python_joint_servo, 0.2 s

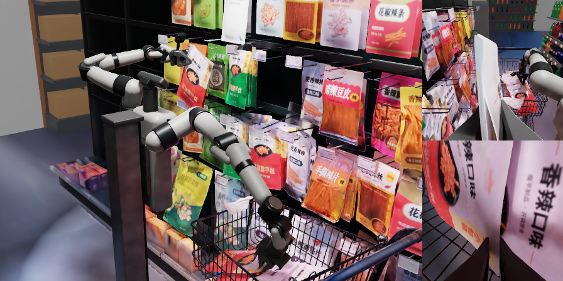R joints -23 91 -83 -34 66 -21 -86, 50 -646 845, -7 47 -88, 28 -84 -47, 9. L joints -96 105 -62 -128 103 10 -73, 302 102 1375, 3 -100 -6, -100 -3 0, 14. Torso joints 599. Base. Camera -882 -1603 1768, 57 75 -34, 80 -60 0
right.servo_j([-0.406, 1.582, -1.444, -0.586, 1.156, -0.360, -1.497])
right.gripper.move(0.009)
left.servo_j([-1.670, 1.837, -1.084, -2.229, 1.800, 0.181, -1.278])
left.gripper.move(0.014)
torso.move(0.599)
base.move(0.000, 0.000, 0.000)

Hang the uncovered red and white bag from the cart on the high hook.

right.servo_j([-0.465, 1.628, -1.486, -0.657, 1.137, -0.340, -1.476])
right.gripper.move(0.000)
left.gripper.move(0.000)
